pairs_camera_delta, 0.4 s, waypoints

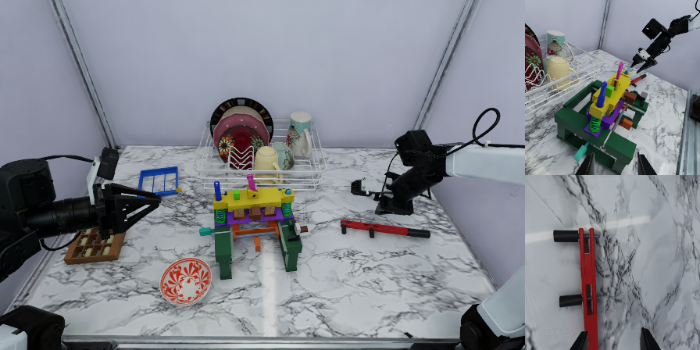R 316 83 771, -23 48 84, 19 -83 53, 37. L -217 50 547, 85 -15 50, 52 34 -79, 33. Camera 652, 2 -77 -64

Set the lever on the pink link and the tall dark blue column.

R: position x=+43 y=+29 z=+1 rotation rx=-12.2 ry=-19.2 rz=+14.8 grip=+1 | L: position x=+0 y=+0 z=+0 rotation rx=-0.1 ry=+0.1 rz=+0.0 grip=+1
